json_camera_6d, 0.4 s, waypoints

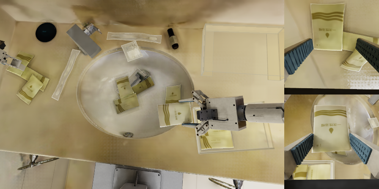R 128 56 651, -61 6 79, -11 -99 -1, 66. L -479 -109 792, 9 23 97, 94 30 -16, 75. Camera 743, -9 -23 -97
{"right": {"position": [0.128, 0.056, 0.651], "rotation": [-0.786, 0.095, -0.610, -0.115, -0.993, -0.007], "gripper": 0.066}, "left": {"position": [-0.479, -0.109, 0.792], "rotation": [0.324, -0.927, 0.188, 0.941, 0.297, -0.162], "gripper": 0.075}}

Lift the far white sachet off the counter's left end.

{"right": {"position": [0.279, 0.069, 0.651], "rotation": [-0.829, -0.013, -0.559, -0.086, -0.985, 0.150], "gripper": 0.052}, "left": {"position": [-0.480, -0.110, 0.792], "rotation": [0.316, -0.930, 0.189, 0.944, 0.288, -0.165], "gripper": 0.076}}
